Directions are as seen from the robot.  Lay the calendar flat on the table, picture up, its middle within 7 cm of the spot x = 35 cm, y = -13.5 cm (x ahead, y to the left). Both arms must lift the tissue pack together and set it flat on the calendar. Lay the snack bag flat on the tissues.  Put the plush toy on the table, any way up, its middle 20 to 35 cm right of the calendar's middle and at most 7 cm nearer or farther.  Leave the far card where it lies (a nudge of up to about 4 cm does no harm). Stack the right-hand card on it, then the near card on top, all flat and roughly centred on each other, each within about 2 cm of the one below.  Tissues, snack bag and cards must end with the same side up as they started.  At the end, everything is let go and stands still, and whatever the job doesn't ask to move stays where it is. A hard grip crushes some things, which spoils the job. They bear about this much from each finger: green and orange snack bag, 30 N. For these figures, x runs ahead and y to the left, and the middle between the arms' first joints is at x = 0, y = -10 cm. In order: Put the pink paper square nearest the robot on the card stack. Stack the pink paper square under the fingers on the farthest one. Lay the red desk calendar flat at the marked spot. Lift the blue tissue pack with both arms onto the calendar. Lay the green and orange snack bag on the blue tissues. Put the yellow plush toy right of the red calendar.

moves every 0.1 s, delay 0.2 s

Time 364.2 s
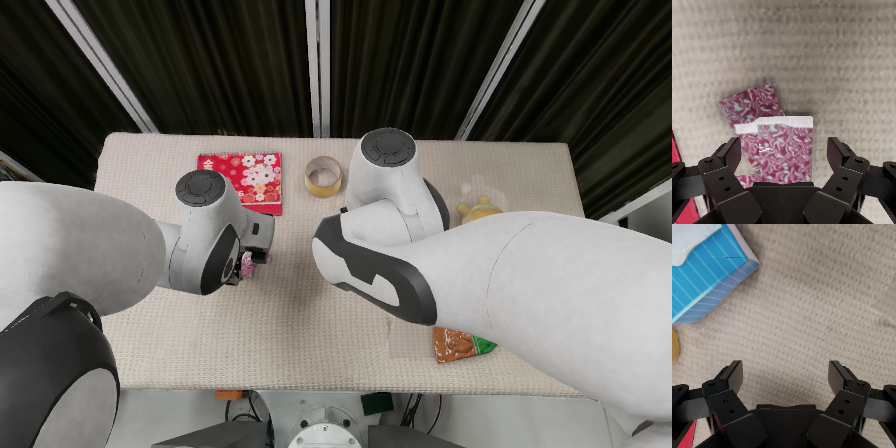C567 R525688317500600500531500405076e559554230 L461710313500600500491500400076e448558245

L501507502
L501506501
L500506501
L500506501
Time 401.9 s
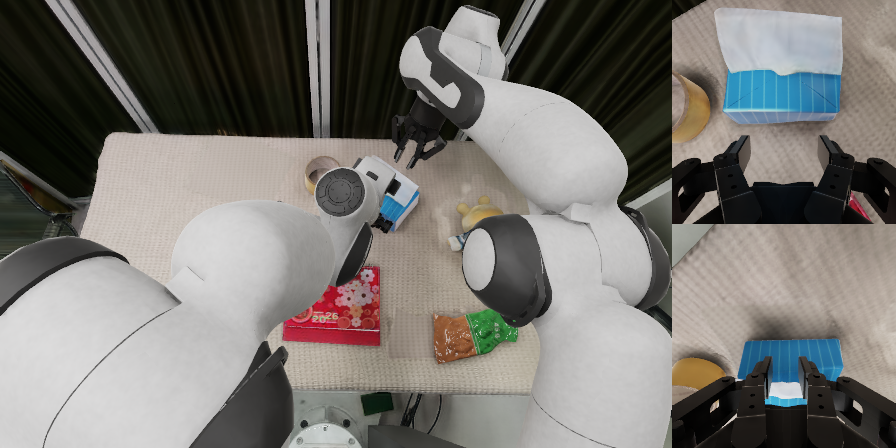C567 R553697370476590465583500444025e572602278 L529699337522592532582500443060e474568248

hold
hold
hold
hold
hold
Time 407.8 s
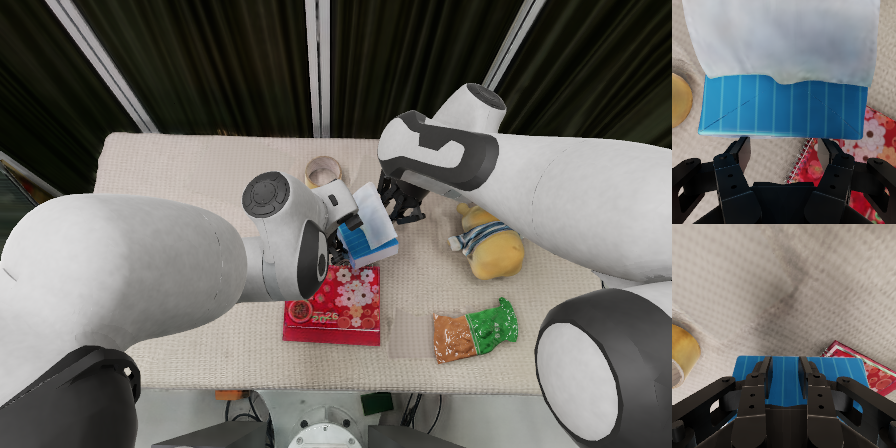C567 R538693332467593483545500411025e568563248 L511696319532593516544500410060e453558243

R463490456497515506500 L501485483501513496500
R461491454497516505500 L500485480501515496500
R460491453497518505500 L500485478501516496500
R462491460497515505500 L503485482501514496500
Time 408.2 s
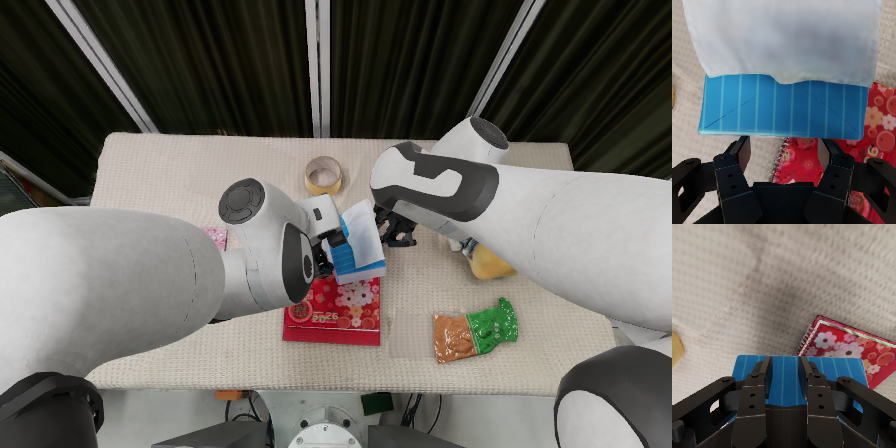C567 R534693321464593489531501405025e566557240 L506696313534593511530500405060e449556239

R461494460498516505500 L503488482500515496500
R460496461498518505500 L504491481500517496500
R462500464498518505500 L506495484500517496500
R464502469498517504500 L510498486500516495500
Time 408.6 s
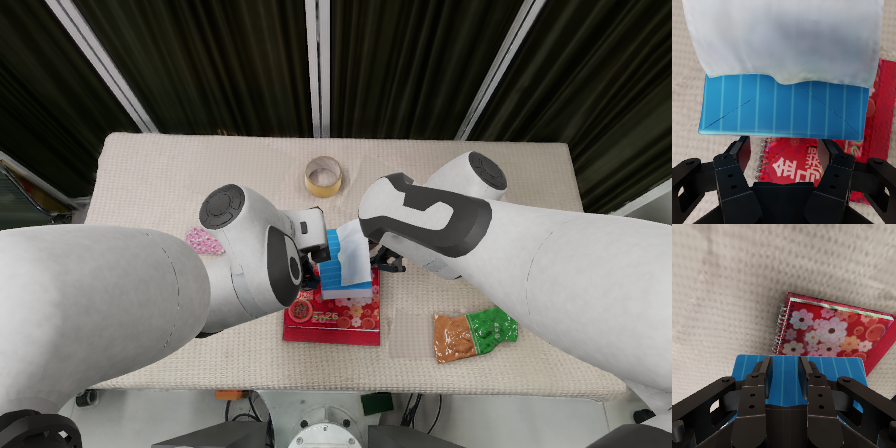C567 R529694310462592495515501401025e563554231 L500696306535594505514500401060e448554235

R466506476498511504500 L513503487500510495500
R466510481498507505500 L515508488500506495500
R469507489498504505500 L518505492500502494500
R470510494499502506500 L520509496500501494500
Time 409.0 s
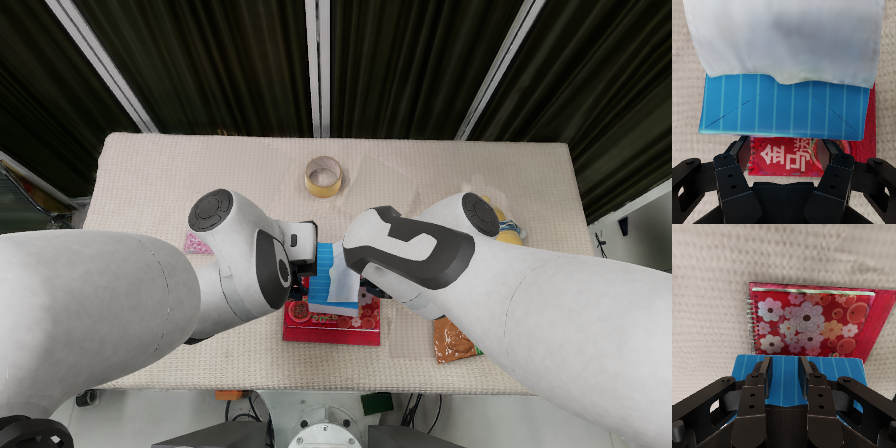C567 R526696301462593501500501400025e561552226 L496699301535594500500500400060e448553234

R470512499499500506500 L521510499500500494500
R469515501499499506500 L522512500500500494500
R468514503498499506500 L522511501499499494500
R468513504498499506500 L523510502499499495500
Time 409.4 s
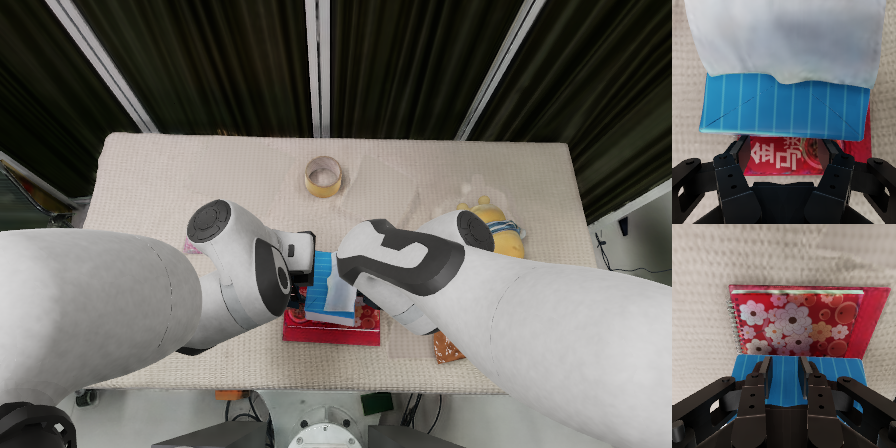C567 R525700297463593502497501400025e560552227 L495702298535594500497500400060e447554236

R467511506499499507500 L524507504500499495500
R466510507499499507500 L524506505500499495500
R466510508499499507500 L525506506500500495500
R465511508498499507500 L526506506500500495500
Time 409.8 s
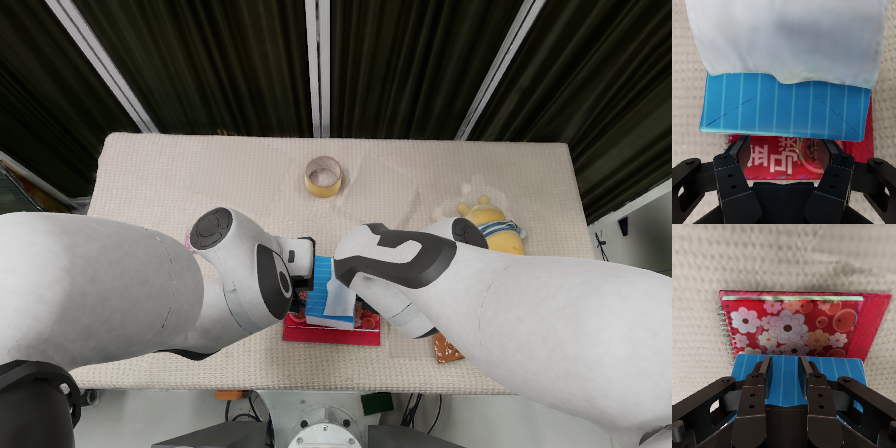C567 R525703296463593502498501400025e560553230 L495706297535594499498500400060e446556241

R465509508498500507500 L527504506500500495500
R465507509499500507500 L527502507500500495500
R465505509499500507500 L527500507500500494500
R464503508499499507500 L527500506500500494500
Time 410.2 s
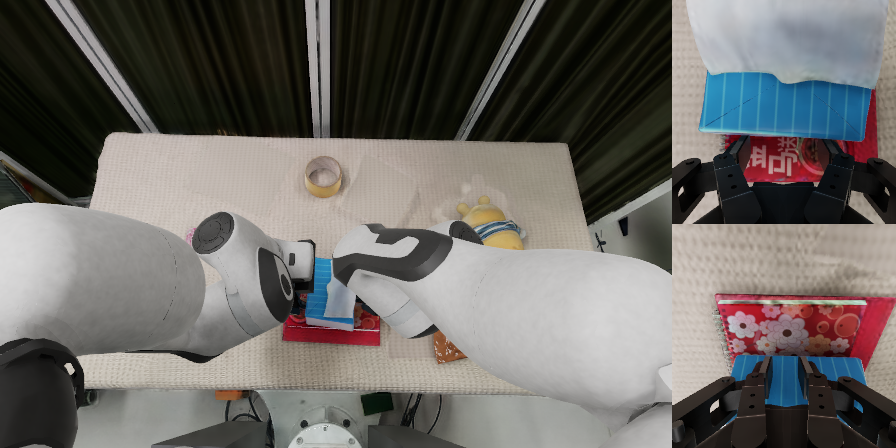C567 R525706295464593502498501400025e560554232 L496708297535594500498500400060e445557243

R464503508498499507500 L527500506499500494500
R464503508498499507500 L527499506499500494500
R464502508498499507500 L527499506499500494500
R464502508498499507500 L527499506499500494500
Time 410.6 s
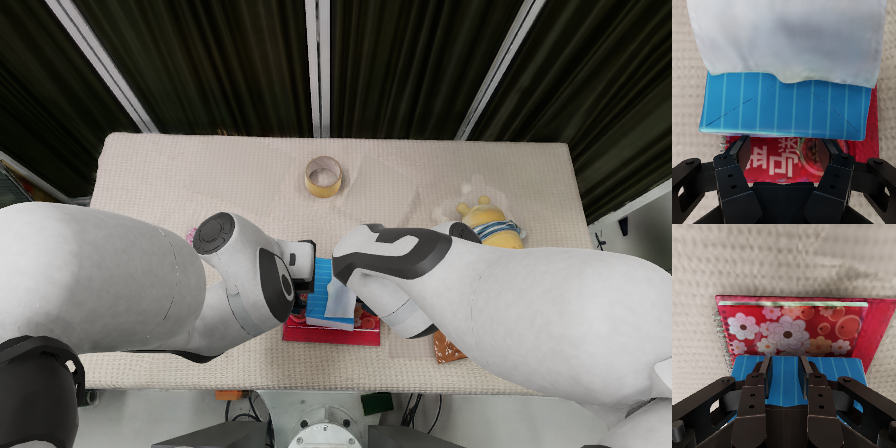C567 R525706296464593502498502400025e559555233 L496708297535594500498501400060e445558244

R464502508498499507500 L527499506499500494500
R464502508498499508500 L527499506499500494500
R464502508498499508500 L527499506499500494500
R464502508498500508500 L527499506499500494500
R464502508498500508500 L527499506499500494500
R472502508498500508500 L517499507499500494500
R481502508498499507500 L508499507499500494500
R491502508498499507500 L499497508499500495500
R501501507498499507500 L490495508499500495500
R515493508498499507500 L489477507499499497500
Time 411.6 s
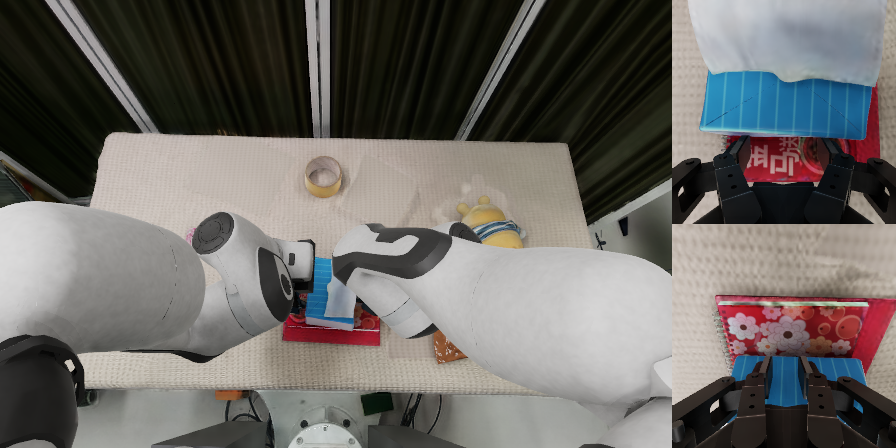C567 R525706295463593502498501400025e560555233 L495708297535594500498501400060e445557243

R527484509499498506500 L490459505499500499500
R544476508500497504500 L497436501500500503465
R556469505501496503500 L502419497500500507465
R565470501501495503500 L524428487501500510467
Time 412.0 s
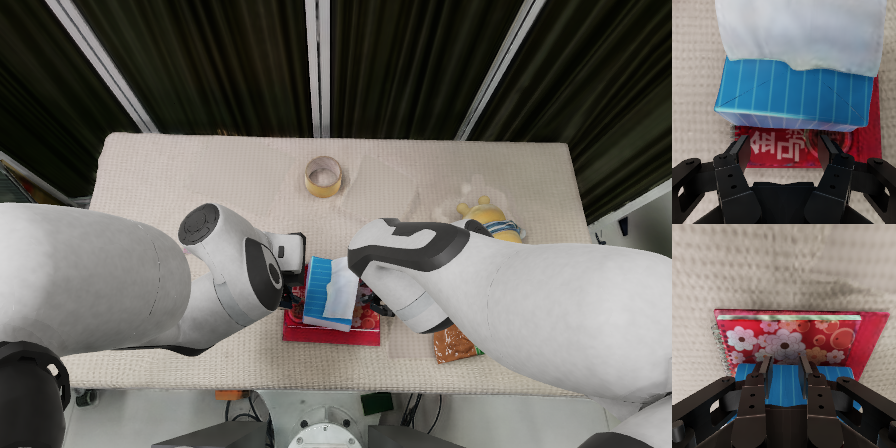C567 R531706295461592499499499400025e562554232 L492705300536593499499499400059e445556239

R569474498502494502500 L544444477502500512483
R570481497502494502500 L564469469502500511500
R570487497501494502500 L572488465500500510500
R570490497501494502500 L573499466499500508500
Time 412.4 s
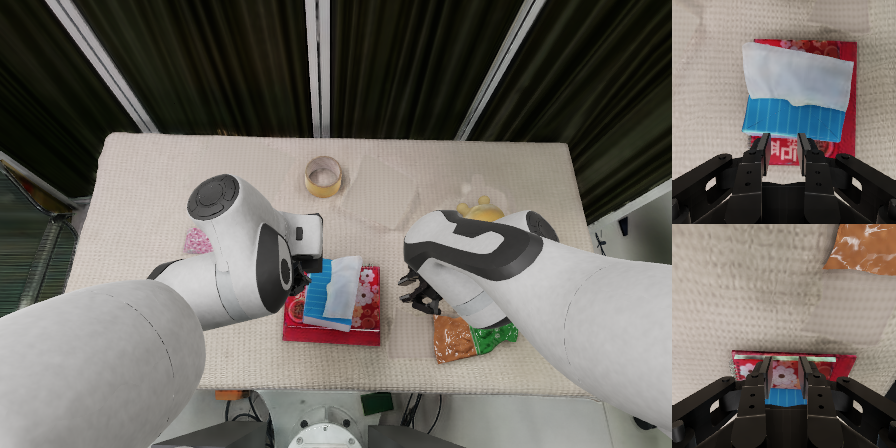C567 R548700294462592498503499400025e566551225 L497687300530595500500500400025e454550218

R571492498501494502500 L574501473499500507500
R572492500501494502500 L578501477498500505500
R573491503501494502500 L582502479497499503500
R574491505501494502500 L585502479495499501500
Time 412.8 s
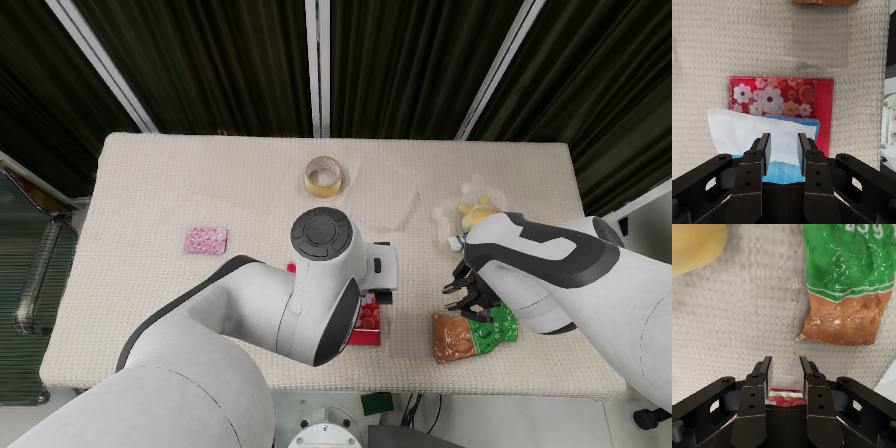C567 R574698289463593496509499400025e571550221 L520684288514599503500503400025e459550212

R576492506501494502500 L587504478493499501500
R576501506501494502500 L584512475492499503500
R576510506500493502500 L579520475492499507500
R558523507499494502500 L563540480493499506500
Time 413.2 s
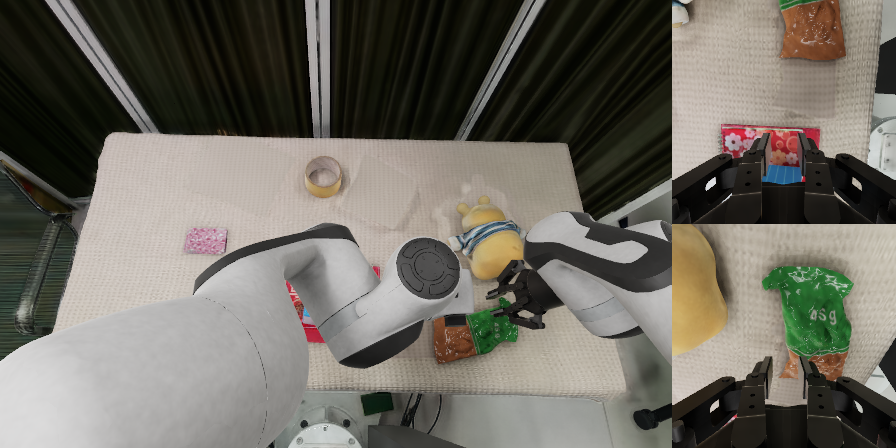C567 R595696286464593495513500401025e576551221 L544683281510599506500506400025e458553228

R540533509499496502500 L549557487495499505500
R522529511498497502500 L528561495495499504500
R513520513499498502500 L513558500496499503500
R510510514 L508538504497500501500
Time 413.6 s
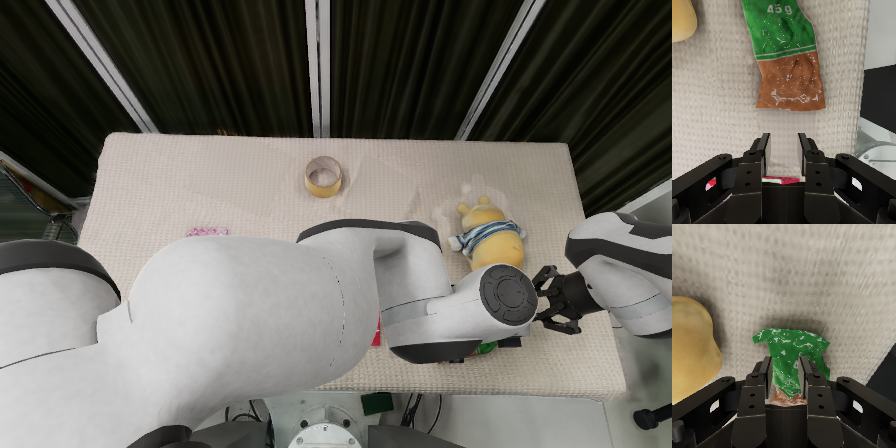C567 R610700284464593494517500401025e582553226 L562693274505600503501503400025e466562244

R510503515 L506518506
R509500515 L506503506
R508500514 L506496505
R507501512 L505495504
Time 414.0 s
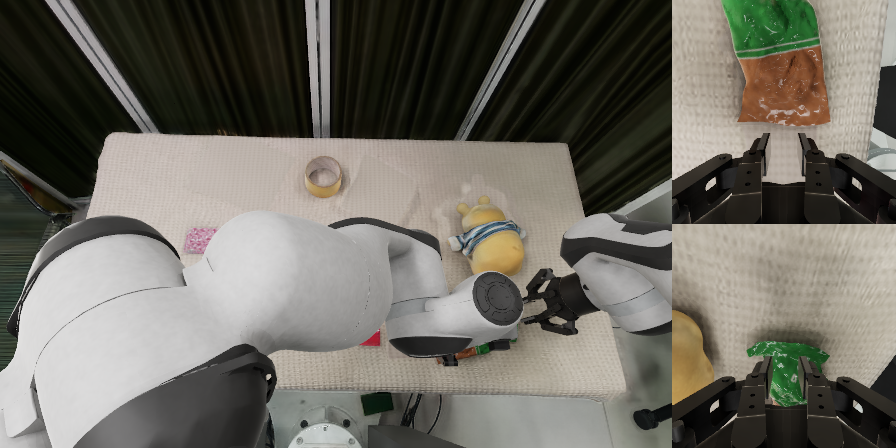C567 R611703284464593492518498402025e585555230 L563706273504600500502499400025e472570252

R504503508 L504497503
R501503504 L502498502
R499503501 L500499501
hold
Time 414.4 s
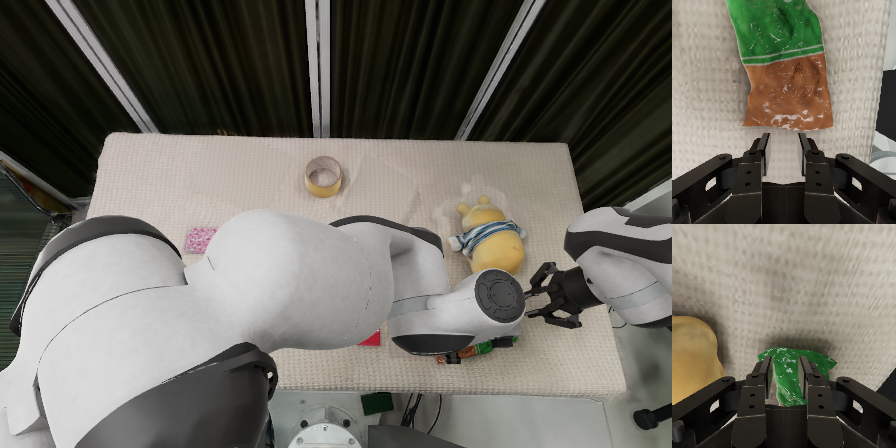C567 R613703288464593492519499402025e586556232 L565705274505600500502500400025e473570253

R499499500 L498500501
R499497500
R499497500
R499497500
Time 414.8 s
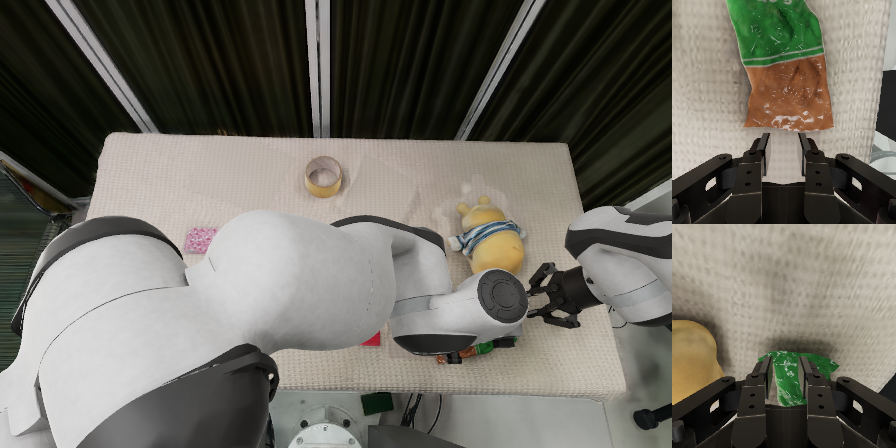C567 R613704288463592492519499402025e586557233 L565705274504600500501500400025e473570252

R499497500
R499497500
R499497500
R499497500
R499497499
R499498499
R499499499
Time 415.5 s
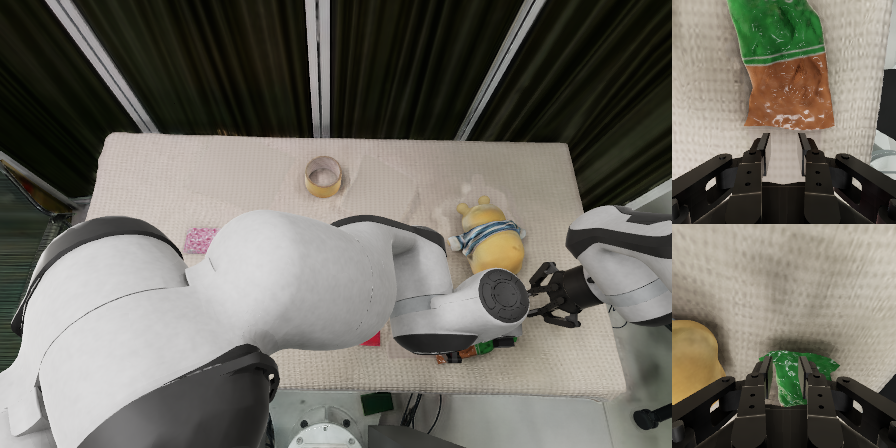C567 R613704288463592493518500402025e586557233 L565705275503600500501500400025e473570252

R498500498
R498501498
R498501498
R499501498
hold
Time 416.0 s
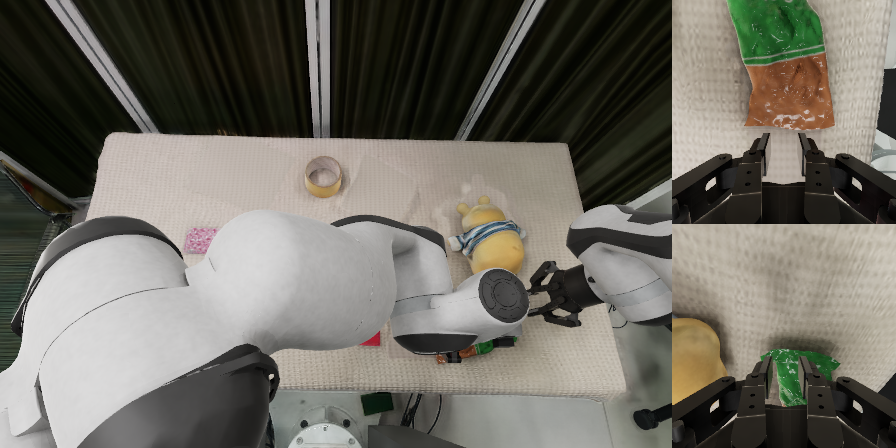C567 R613704288463592493519500402025e586557233 L565705275503600501501500400025e473570252

hold
hold
hold
hold
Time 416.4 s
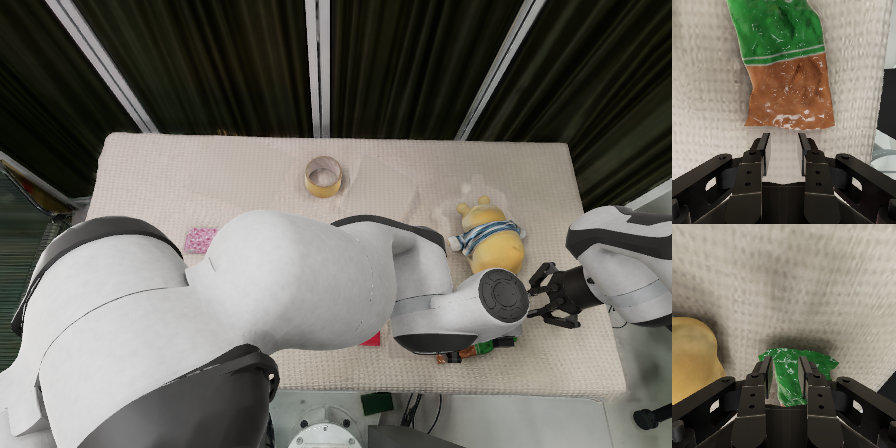C567 R613704287462592493518500402025e586556232 L565705275503600501501501400025e473571252

R502502499 L498502498
R503505498 L497505497
R505507497 L495507495
R505508497 L495508494
R506510496 L494509493
R507511496 L494509493
R507513496 L494510493
R508513497 L495510493
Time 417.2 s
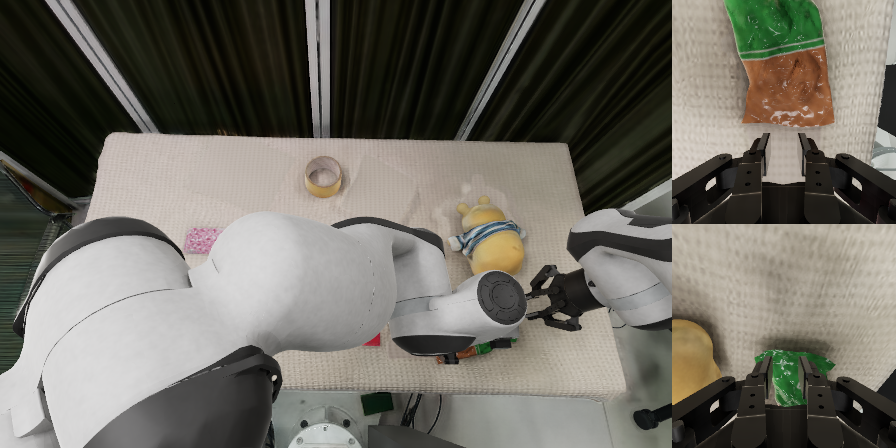C567 R614704286463593493518500402025e586556232 L563706274502600500501500400025e473571252

R507515498 L497511494
R506517499 L498512495
R505518500 L500512496
R505519500 L501513496
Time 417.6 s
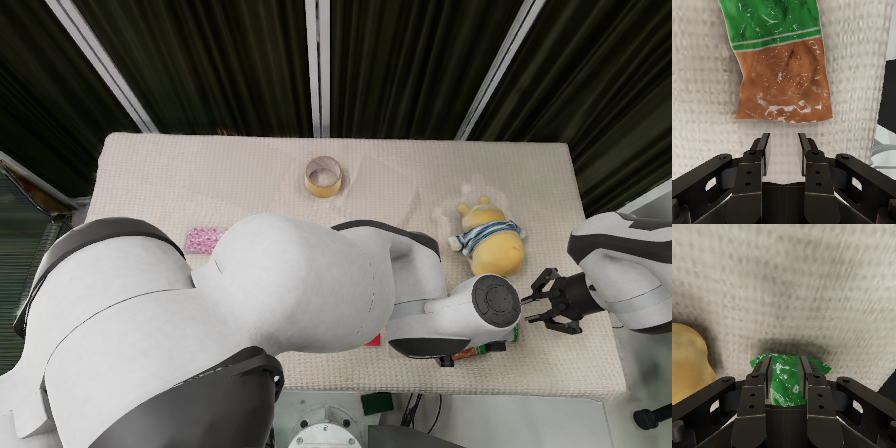C567 R614705285463593493518500402025e587557233 L562708273502600500500500400025e474571252

R505520501 L501514496
R505519502 L502514497
R505519502 L502512497
R504519503 L503510497
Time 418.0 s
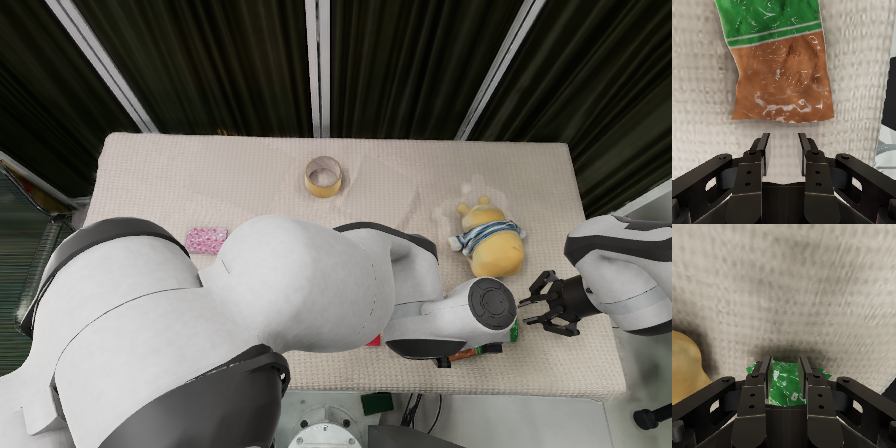C567 R614708285463593493518500402025e587558234 L561710273501600500500500400025e475572253

R504518504 L503508498
R504515505 L504508498
R504513505 L504509498
R504511506 L504509498
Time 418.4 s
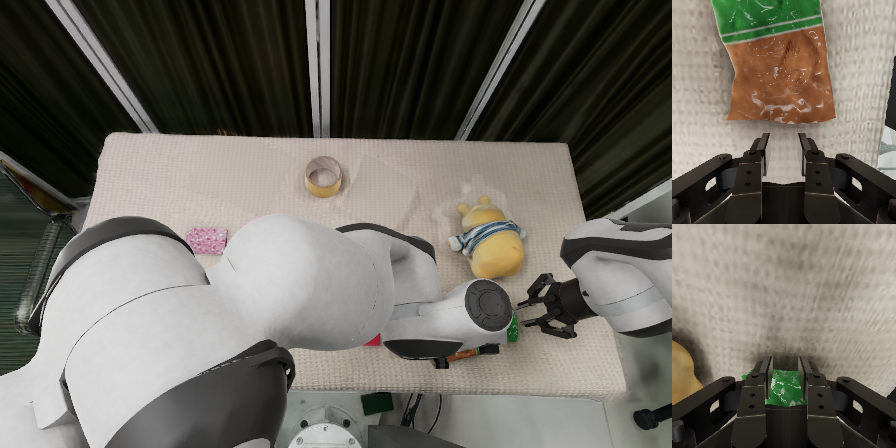C567 R615711284463593493518500402025e588559236 L561712273501600500500500400025e475573253

R504509506 L504510498
R504509506 L504510498
R505509506 L505510498
R504509506 L505510499
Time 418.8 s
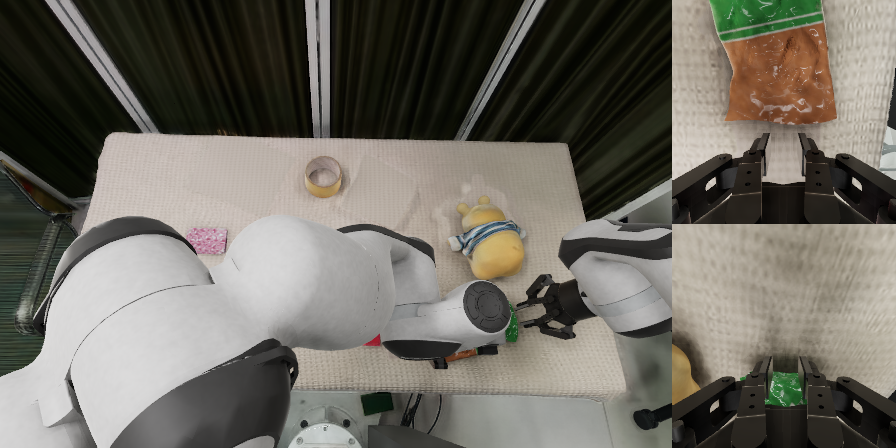C567 R614711284463593493518500402025e589559237 L560713273501600500500500400025e476573254

R504507504 L505510499
R503505502 L506510499
R501502501 L506510499
L506510499
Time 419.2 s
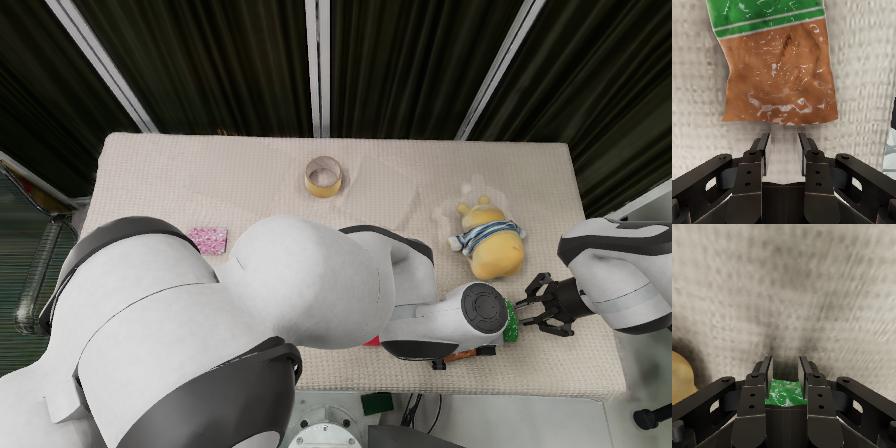C567 R615714285463593493518500402025e590561239 L560715272501600500500500400025e476574254

R499497500 L506510499
R499496499 L506510499
R499496499 L506512499
R500500500 L500500500500500500500
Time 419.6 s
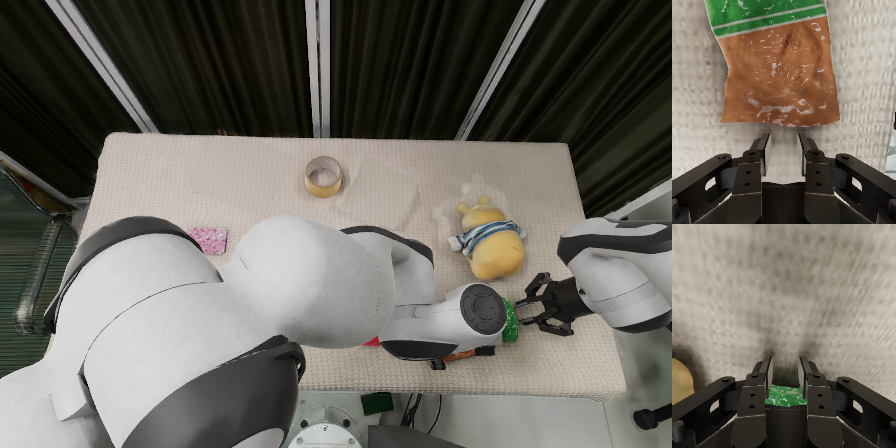C567 R616715286463592493518500402025e591561240 L560716272501600500500500400025e477574254

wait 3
R497500499 L503505501
R493501498 L509510503
R488501496 L516510504
R483501494 L522510505
R481501492 L526510505
R479501491 L527510505e515519509
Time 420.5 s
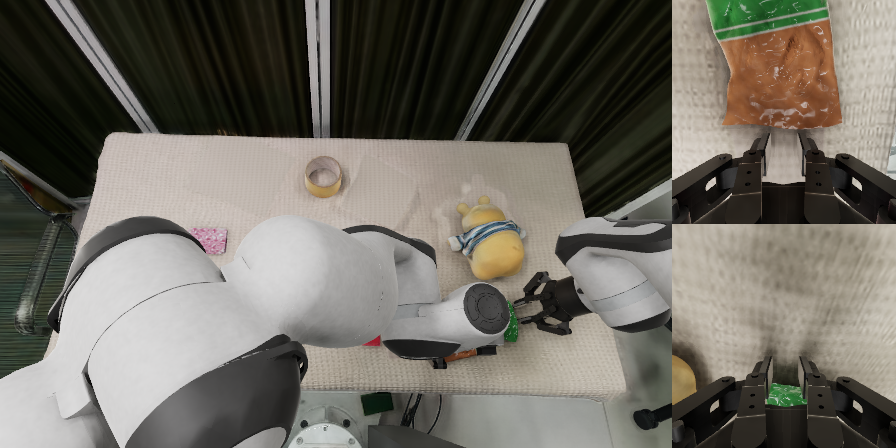C567 R615715286463593493518500402025e591561240 L561716273500600501499501400025e477575254

R479501491 L527510505
R479501490 L525510503e512518509
R480501490498499502500 L526510504499499497500
R479501489498499502500 L525510503499499496500
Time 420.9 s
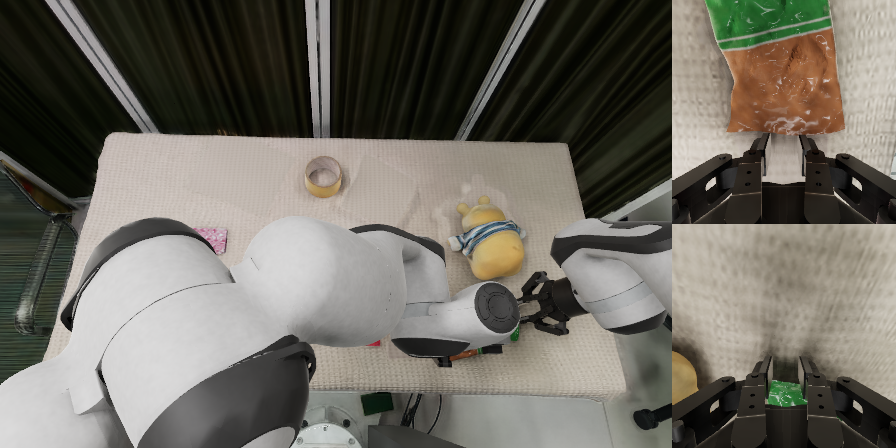C567 R614715286464593495517501402025e590561239 L563716274498600501499501400025e479576255

R479498489497499502500 L524503503498499495500
R479495489497499502500 L523495503498499495500
R478482489497498502500 L522480503498498494500
R478470489497498503500 L521466502498498494500
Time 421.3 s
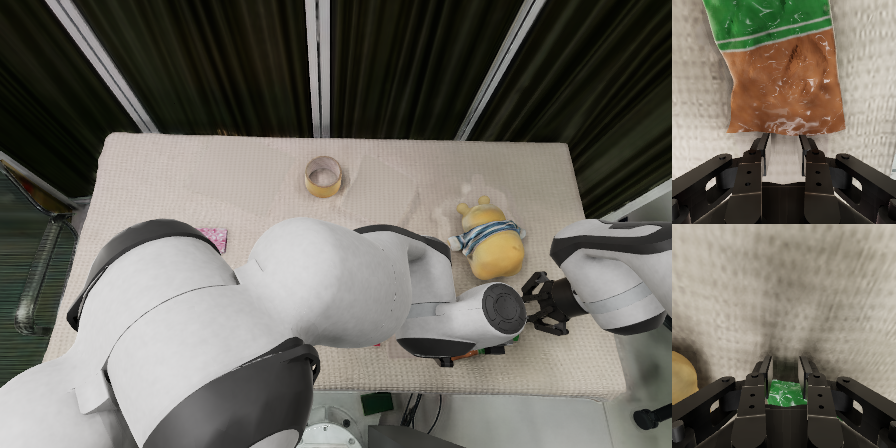C567 R614715287465593495517501401025e590561239 L563716274496600502498502400025e479576254

R477455490497499503500 L520447505498499494500
R476443489496499503500 L517432508499499495500
R476439490494498503500 L515427513500499495500
R475440492494498502500 L514428516501500495500
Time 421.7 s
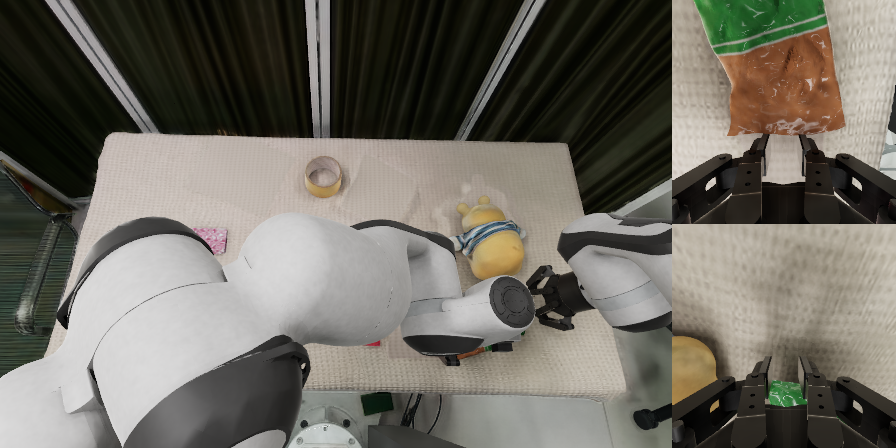C567 R615708289465593498517504402025e588558234 L565710274497600500499500400025e477574254

R475459488493498502500 L514448512501500495500
R476478484493498502500 L515467508501500495500e495488486
R477495480492497503500 L516482503500499494500e500495492
R478504477491497503500 L517491500499499494500
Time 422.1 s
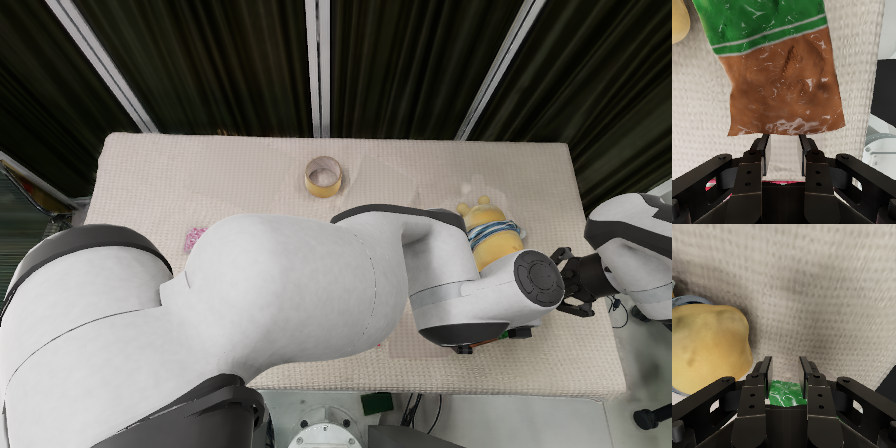C567 R614691293465594500516507402025e582552224 L565693278496600501499501400025e471567249

R478506477491497503500 L517493499499499494500
R478506477491497503500 L517493500499499494500
R478506478491497503500 L518493500499499494500
R479505478491497503500 L518493500499499494500
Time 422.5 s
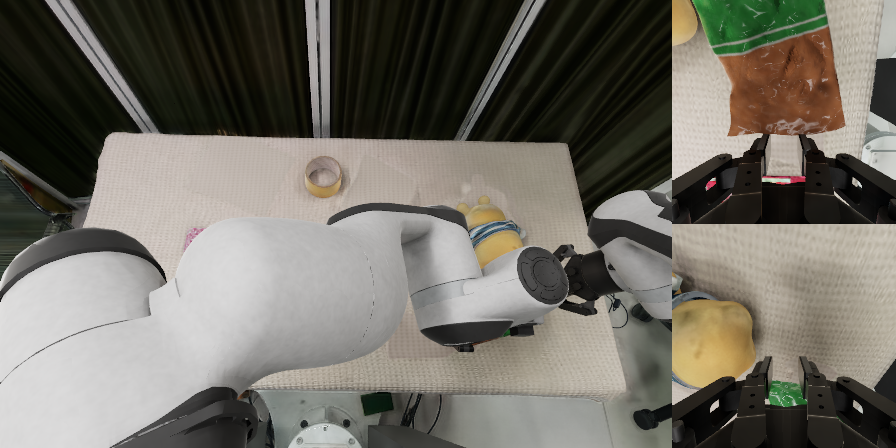C567 R614690293465594501516507402025e581552222 L564691278496600501499501400025e471566247

R479505478491497503500 L518492500499499494500
R479505478491497503500 L518492500499499494500
R479505479491497502500 L518492500499499494500
R479505479491497502500 L518492500499499494500
R470505480491497502500 L509492502499499494500
R462506482491498503500 L501492504499499494500
R448506485492498503500 L487491507500500494500
R438505487492498502500 L476490510500500494500
R442503488493499502500 L480488509501500493500
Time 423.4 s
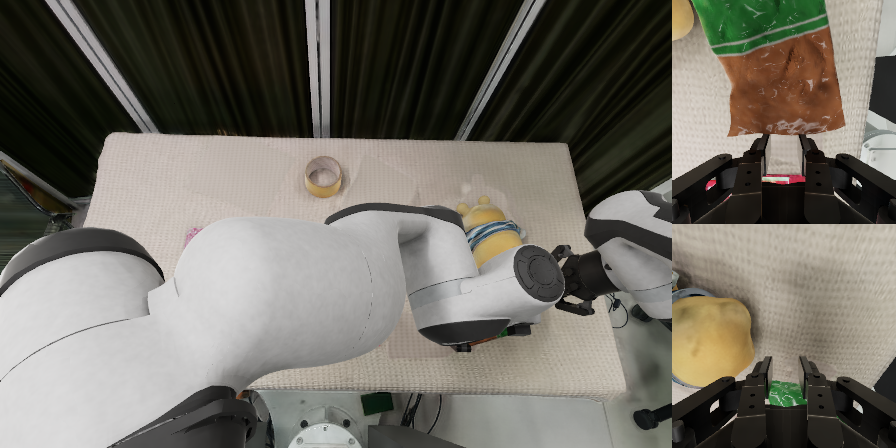C567 R612690293464593499516506402025e580552222 L562692278495600500499500400025e470565247

R439501488494500502500 L477487510501499492500
R438500488495500503500 L476486509502499492500
R437500488496501503500 L476486509502499492500
R434500489496501502500 L473486510502500492500
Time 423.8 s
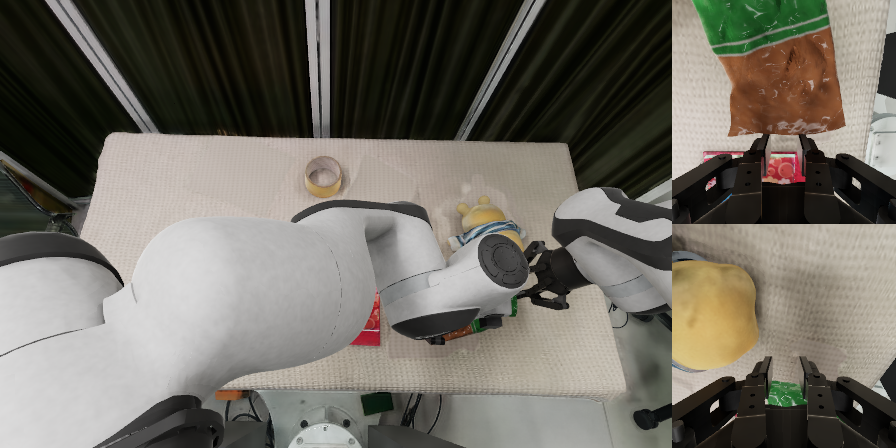C567 R601691295465593496518503402025e578551223 L551693281494600499498498400025e465562245

R432500489496501502500 L471487510502500492500
R435500489496501502500 L473487510503500492500
R434500489496501502500 L472487510504500492500
R434500489495500502500 L472488510504500493500
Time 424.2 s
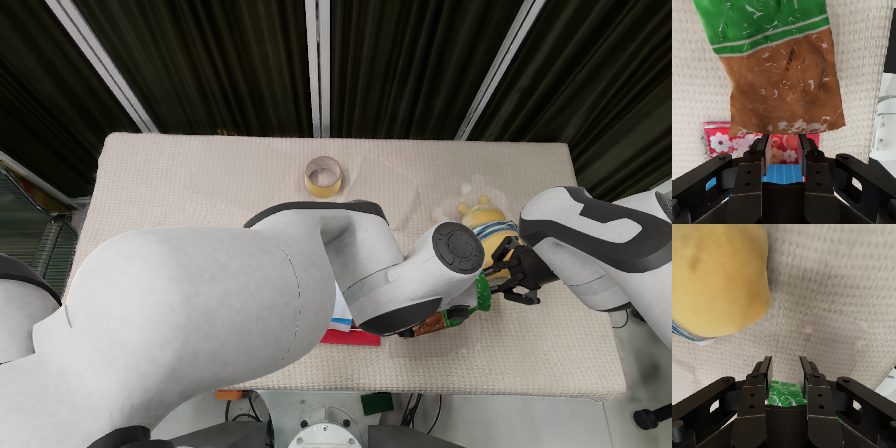C567 R588691297464593497517503401025e575551221 L538692284495600497497497400025e460558240

R437500489495500502500 L474488510504499493500
R436500490495501502500 L474488511504499493500
R435500490496501502500 L473489512505500493500
R438500490496501501500 L475489512505500493500
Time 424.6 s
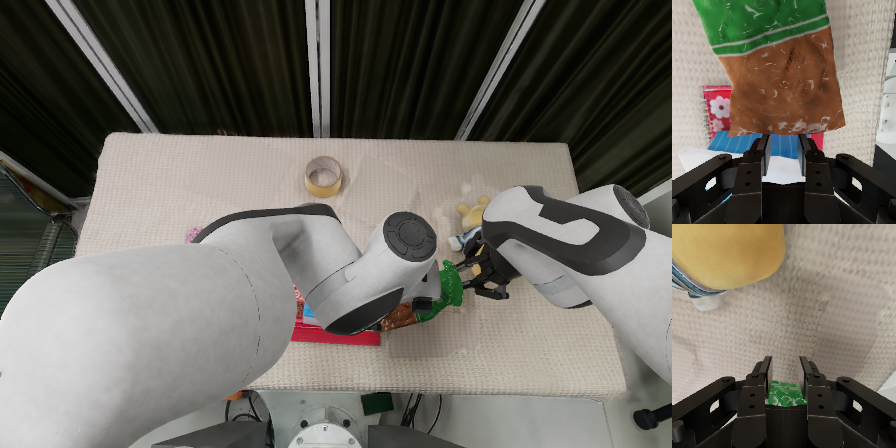C567 R574691300464593497516503401025e571550221 L525692286495600496496496400025e456554233

R437500490496501501500 L474489513506500494500
R436499491496500501500 L473489513506500494500
R439499491496500501500 L475490514506500494500
R437500492496500501500 L473491515506500494500
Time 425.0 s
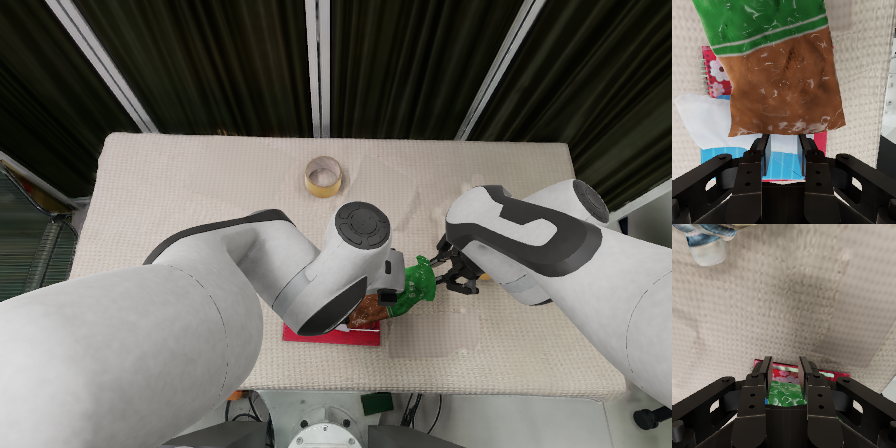C567 R562691302463593497515503401025e569550221 L513692288496600495496495400025e455552227

R436501492495501501500 L471491516506500495500
R439502493495500502500 L474492516506500495500
R441505493495500502500 L476495516506500495500
R445508494495500502500 L480498515506499495500
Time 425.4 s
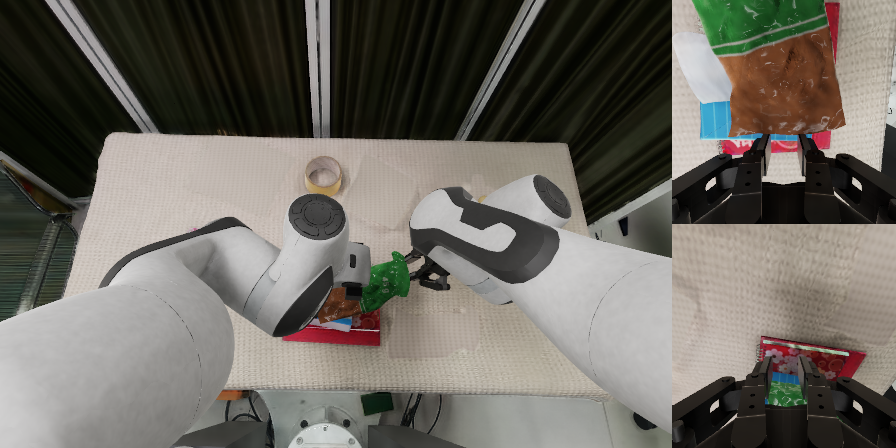C567 R548691303464593498514503401025e566550221 L498692291497600495494495400025e454550221

R452510494495500502500 L487499513506499495500
R457515494495500502500 L493503512506498495500
R462517494495499502500 L498504511506498496500
R466518494495499502500 L501505511506498496500
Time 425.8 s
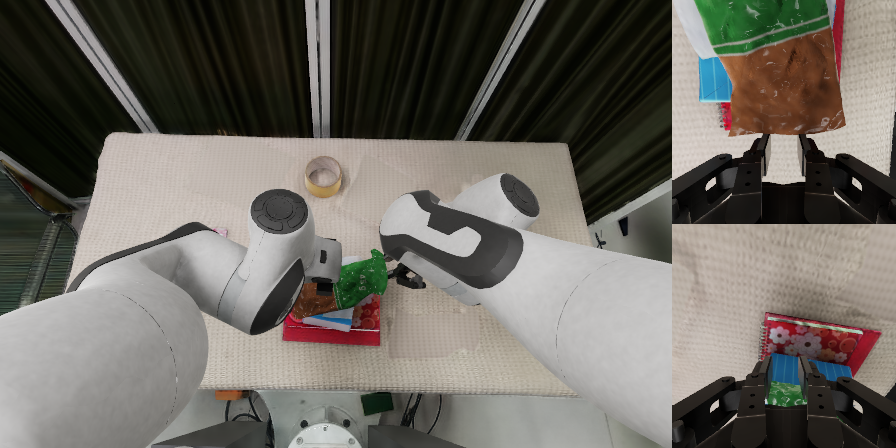C567 R538691304464593499513504401025e564551223 L488693293498600495493495400025e453550219

R469516494495499501500 L505504511505499496500
R472515493495499501500 L508505511505500496500
R474514493495500501500 L510507512504500496500
R475514493496500502500 L511509511504500496500
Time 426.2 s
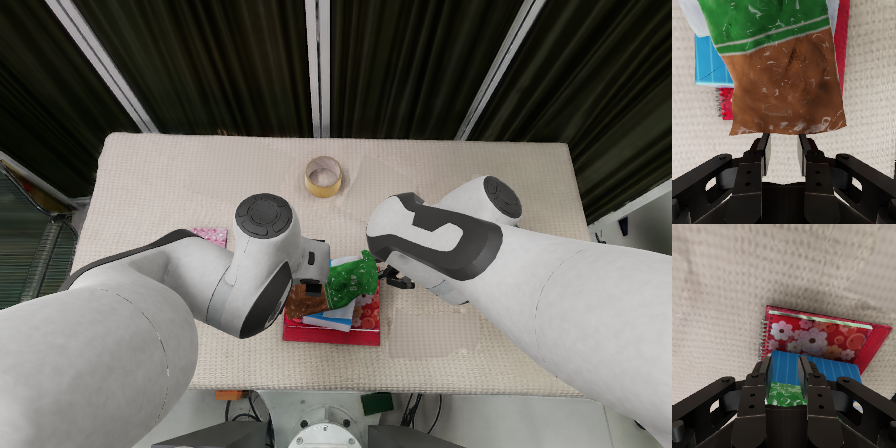C567 R535694305464593498513503401025e563552226 L485694293498600496495496400025e452550220

R476514493496500502500 L512511511504500496500
R476515493496499502500 L513512510504499496500
R477512493496498502500 L515510509504498496500
R477509493497498502500 L515507509503498496500
